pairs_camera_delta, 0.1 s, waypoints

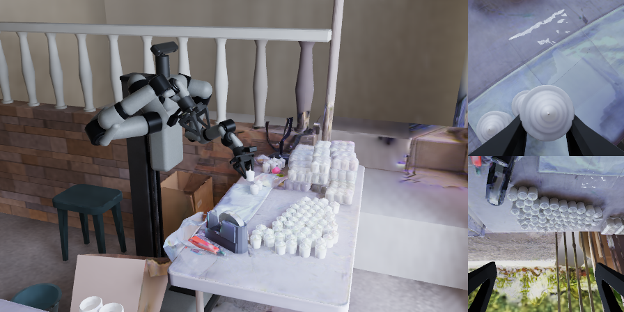R -116 -99 1605, 54 84 10, 34 -33 88, 89. L 64 87 1914, 34 90 -27, -83 16 -54, 34. Camera 830, 0 -94 -34

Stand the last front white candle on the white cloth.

L: position x=-19 y=+40 z=+43 rotation rx=+1.4 ry=+2.8 rz=+0.8 grip=-7
